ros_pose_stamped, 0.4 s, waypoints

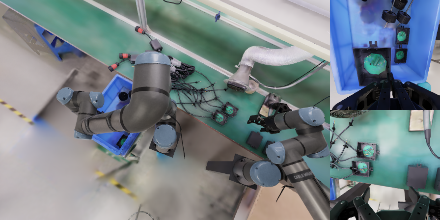R 236 -187 331, -1 23 -97, -15 -96 -23, 87. L -52 679 252, -15 -19 -97, -15 -96 22, 3. Camera -112 215 1239, 28 11 -96, 35 -94 0
right_pose: {position: {x: 0.2359, y: -0.1871, z: 0.3314}, orientation: {x: -0.990, y: 0.072, z: 0.015, w: 0.117}}
right_gripper: {position: 0.0869}
left_pose: {position: {x: -0.0522, y: 0.6791, z: 0.2523}, orientation: {x: 0.989, y: -0.082, z: -0.070, w: 0.104}}
left_gripper: {position: 0.0029}

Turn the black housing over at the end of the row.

right_pose: {position: {x: 0.2651, y: -0.0788, z: 0.4279}, orientation: {x: -0.967, y: 0.024, z: 0.029, w: 0.250}}
right_gripper: {position: 0.0873}
left_pose: {position: {x: 0.0408, y: 0.5675, z: 0.3774}, orientation: {x: 0.936, y: -0.067, z: -0.039, w: 0.343}}
left_gripper: {position: 0.0000}
